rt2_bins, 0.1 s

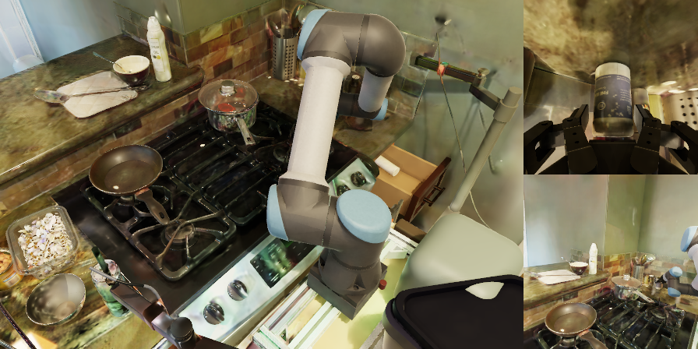R 625 542 270, 63 52 -57, -64 77 0, 52. Camera -534 -210 1052, 52 50 -69, 69 -72 0

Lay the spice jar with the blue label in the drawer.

0 128 128 128 128 128 128 164
